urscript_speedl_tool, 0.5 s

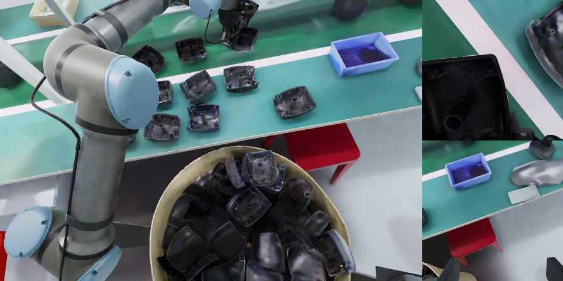R 567 320 193, 6 86 50, 98 4 -18, 87. L 16 676 692, 6 100 -3, -49 1 -87, 10. Camera 766, -9 91 39, 100 10 0

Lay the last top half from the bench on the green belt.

speedl(in_tool([0.000, 0.000, 0.000, 0.00, 0.00, 0.00]), a=5) # right
rq_move(1) # right
speedl(in_tool([-0.086, -0.011, 0.069, 0.00, 0.00, 0.00]), a=5) # left
rq_move(255) # left
